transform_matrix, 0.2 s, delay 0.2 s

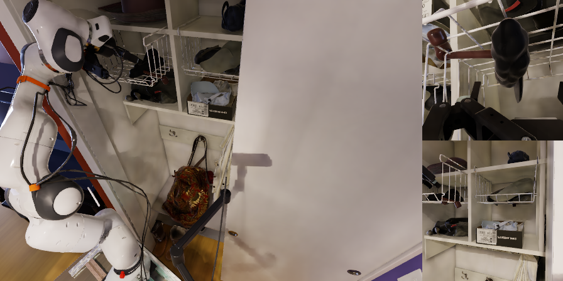R 441 235 281, 80 5 -60, 2 99 10, 87. Camera -68 -495 575, 62 42 -66, 57 -82 0
matrix: -0.602 0.019 0.798 0.441 0.095 0.994 0.048 0.235 -0.793 0.105 -0.600 0.281; gripper: 0.087

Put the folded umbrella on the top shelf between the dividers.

matrix: -0.659 -0.090 0.747 0.466 -0.094 0.995 0.036 0.236 -0.747 -0.046 -0.664 0.253
